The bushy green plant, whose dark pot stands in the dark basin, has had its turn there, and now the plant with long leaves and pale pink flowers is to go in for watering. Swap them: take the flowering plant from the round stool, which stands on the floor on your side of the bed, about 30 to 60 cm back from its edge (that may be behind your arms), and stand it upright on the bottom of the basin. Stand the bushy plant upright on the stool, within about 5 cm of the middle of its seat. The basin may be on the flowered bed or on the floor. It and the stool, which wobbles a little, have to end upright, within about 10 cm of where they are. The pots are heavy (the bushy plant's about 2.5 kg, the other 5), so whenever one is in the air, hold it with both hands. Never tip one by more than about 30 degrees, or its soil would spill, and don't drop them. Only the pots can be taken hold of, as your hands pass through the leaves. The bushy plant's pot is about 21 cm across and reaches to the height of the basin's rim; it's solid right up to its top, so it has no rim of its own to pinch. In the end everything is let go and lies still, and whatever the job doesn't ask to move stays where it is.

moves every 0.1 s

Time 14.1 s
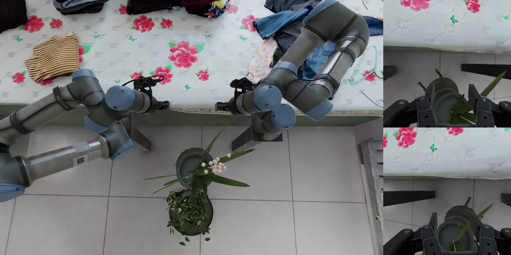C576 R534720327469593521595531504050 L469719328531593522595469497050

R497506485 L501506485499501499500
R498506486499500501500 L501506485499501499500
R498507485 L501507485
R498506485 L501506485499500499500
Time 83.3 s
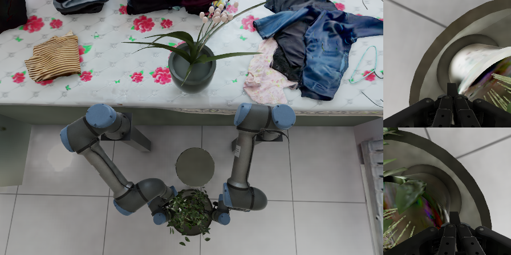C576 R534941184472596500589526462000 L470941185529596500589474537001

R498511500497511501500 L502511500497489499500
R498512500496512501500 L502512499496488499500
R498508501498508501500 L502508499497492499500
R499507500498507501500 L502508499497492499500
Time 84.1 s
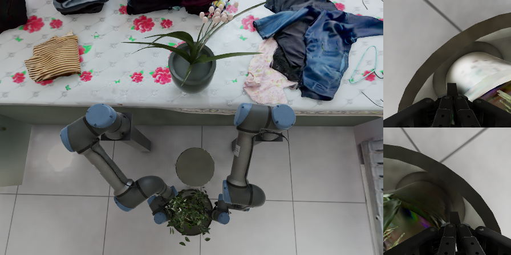C576 R533948184470595500578524442000 L471948185530595500578475558001

R498506500499505501500 L501506499498495499500
R498506500499503500500 L501506500499497499500
R498505500499502500500 L501505500
R499505501499502500500 L501504499499498500500
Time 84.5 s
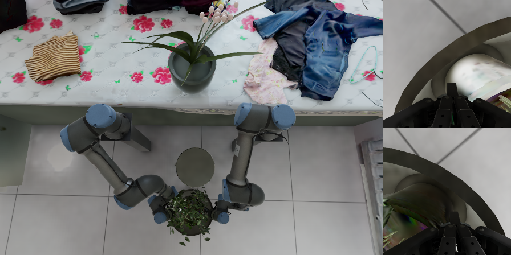C576 R532950184470595500575524438000 L472950185531595500575476561001

R499504500 L501504499
R499503500500502500500 L501504499
R499503500 L501503499500499500500
R499503500 L501503499
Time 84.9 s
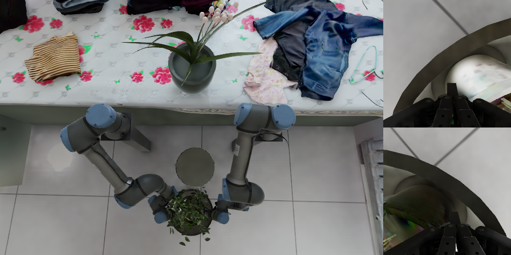C576 R532951184470595500574523437000 L472951185531595500574476563001

R498503500500501501500 L501502499499498500500
R498503500 L501503500
R499502501499502501500
R499501500
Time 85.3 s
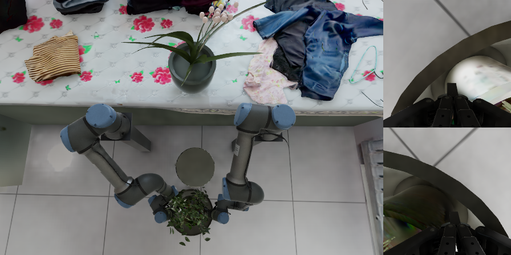C576 R532952184469595500573524436000 L472952185531595500573477564001

L502500499
R498500501 L502500499
R498500501 L502500499
R497500501 L501500500
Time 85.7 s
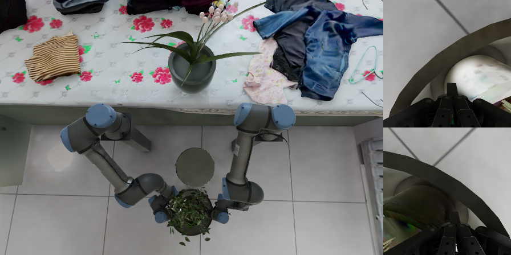C576 R532952184469595500572523435000 L473952184531595500573477564001

R497500500 L502500500
R497500500 L502499500
R498500500 L502499499
R498500501 L502500499
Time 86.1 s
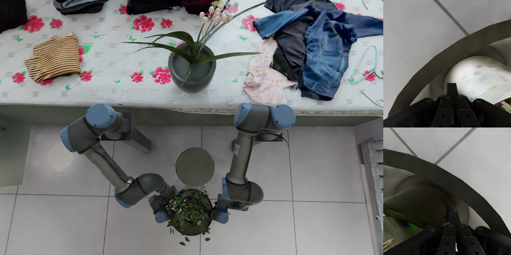C576 R531952184469595500572523435000 L473952185531595500573477564001

R498499500 L503499498
R498500500 L503499499
R497500500
R497499500 L502499499
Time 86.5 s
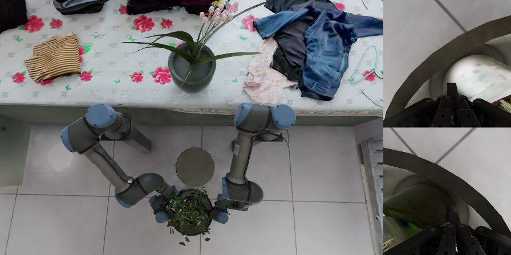C576 R531953184469595500573523435000 L474952185531595500573477564001

R498499501 L501499499
L501499499
R498499499 L502499499
R498499498 L502499499
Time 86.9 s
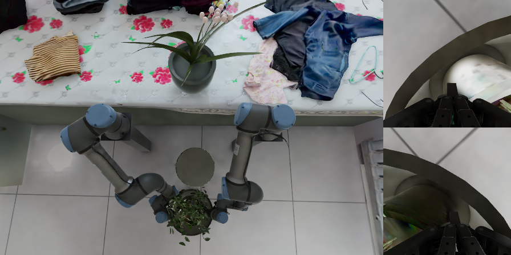C576 R531953185469595500573523435000 L473952185530595500574477564001

R498499499 L501499499
R499499499 L502499499
L502499499
L502499499
L502499499
L502499499
L502499499
L502499499
R498499500 L503498499
R498499499 L504498498
R497499499 L505497498
R496498498 L506496497
